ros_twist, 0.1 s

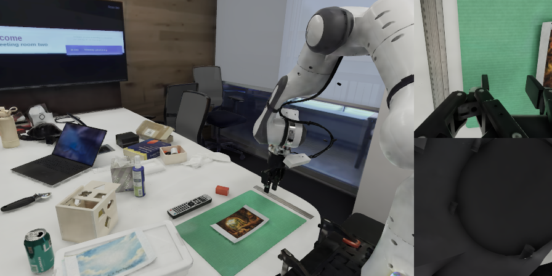R 508 -267 94, 2 11 -99, 3 99 11, 48. Camera -35 570 662, 71 -62 -34, -65 -76 2

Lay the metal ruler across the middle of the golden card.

twist: {linear: {x: -0.010, y: -0.115, z: -0.061}, angular: {x: -0.15, y: 0.04, z: 0.01}}
gripper: {position: 0.049}
